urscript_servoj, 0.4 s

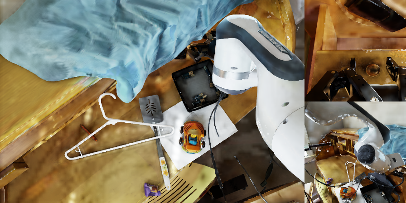R joints -8 25 0 -111 98 160 -116, 725 -95 190, 73 24 -64, -32 95 0, 48. Camera 401 183 968, 21 -8 -97, -36 -93 0
servoj([-0.1426, 0.4408, -0.0018, -1.9342, 1.7091, 2.7902, -2.0209])
rq_move(103)

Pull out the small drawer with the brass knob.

servoj([-0.1402, 0.4300, -0.0057, -1.9444, 1.7185, 2.7864, -2.0300])
